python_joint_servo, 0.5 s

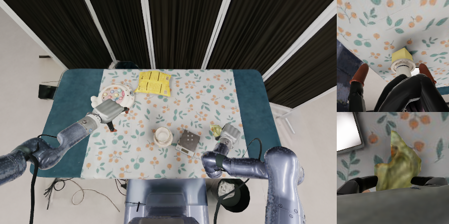R joints 66 -86 16 -97 29 89 -37, 418 -293 69, 22 27 -94, 75 -66 -1, 49, tips -12 87 128, -23 130 145, -27 74 91, -40 77 73, -56 76 66. L joints -79 -42 15 -106 62 32 -1, 438 207 210, -18 -39 -90, 91 -41 -1, 84, tips 27 64 143, 42 143 154, 35 73 86, 44 77 67, 58 79 57. Camera 218 -13 847, 39 0 -92, 1 -100 0
right.servo_j([1.155, -1.500, 0.271, -1.688, 0.501, 1.561, -0.653])
right.gripper.move(0.049)
right.move_thumb(-0.012, 0.087, 0.128)
right.move_index(-0.023, 0.130, 0.145)
right.move_middle(-0.027, 0.074, 0.091)
right.move_ring(-0.040, 0.077, 0.073)
right.move_little(-0.056, 0.076, 0.066)
left.servo_j([-1.370, -0.730, 0.267, -1.846, 1.075, 0.560, -0.026])
left.gripper.move(0.084)
left.move_thumb(0.027, 0.064, 0.143)
left.move_index(0.042, 0.143, 0.154)
left.move_middle(0.035, 0.073, 0.086)
left.move_ring(0.044, 0.077, 0.067)
left.move_little(0.058, 0.079, 0.057)

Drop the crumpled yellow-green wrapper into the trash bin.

right.servo_j([1.044, -1.464, 0.212, -1.860, 0.404, 1.655, -0.579])
right.gripper.move(0.000)
left.servo_j([-1.363, -0.727, 0.262, -1.836, 1.092, 0.552, -0.037])
left.gripper.move(0.090)
